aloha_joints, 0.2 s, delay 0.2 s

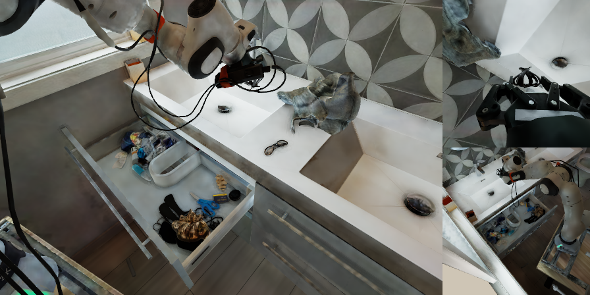R joints -17 38 1 -95 9 172 -44, 793 -244 73, 62 -16 -77, -20 92 -35, 72. Camera 101 -487 447, 62 35 -70, 44 -89 -5
[-0.304, 0.661, 0.019, -1.663, 0.166, 3.006, -0.770, 0.87]

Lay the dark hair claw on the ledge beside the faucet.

[-0.242, 0.812, -0.019, -1.517, 0.296, 3.206, -0.558, 0.38]
